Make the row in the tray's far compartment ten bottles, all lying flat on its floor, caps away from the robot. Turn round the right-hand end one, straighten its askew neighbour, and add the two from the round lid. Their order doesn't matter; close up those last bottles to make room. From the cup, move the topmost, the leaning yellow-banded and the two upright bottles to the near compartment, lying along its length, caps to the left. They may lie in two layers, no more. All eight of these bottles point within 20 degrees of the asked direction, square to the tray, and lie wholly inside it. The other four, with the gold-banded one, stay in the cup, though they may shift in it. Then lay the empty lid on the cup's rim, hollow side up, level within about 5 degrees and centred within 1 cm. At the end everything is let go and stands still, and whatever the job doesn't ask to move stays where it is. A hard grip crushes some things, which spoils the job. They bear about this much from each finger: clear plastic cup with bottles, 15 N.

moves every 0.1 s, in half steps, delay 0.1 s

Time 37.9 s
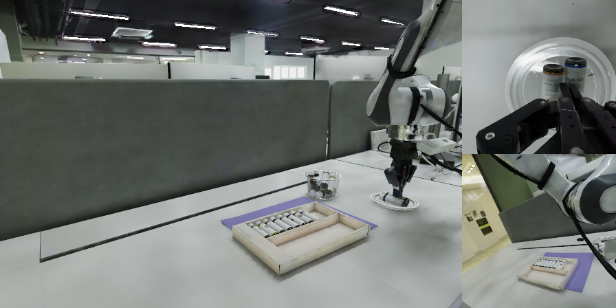C513 R627583446500600500413500451000e613442357

R500510500
R500508500
R500504500
R499504498
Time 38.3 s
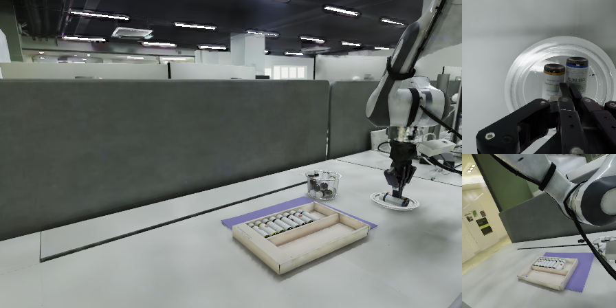C513 R627584446500600500413500451000e613442358

R499504498499500498531
R499504498499500498531
R499506498499500498528
R500508496499500498518
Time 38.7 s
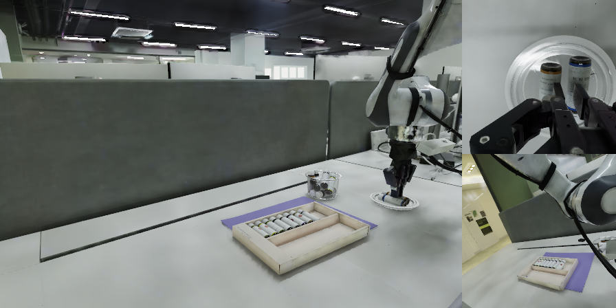C513 R627583447500600500413500451018e613442358

R500508494497500499510
R500506494
R500506494
R500506494
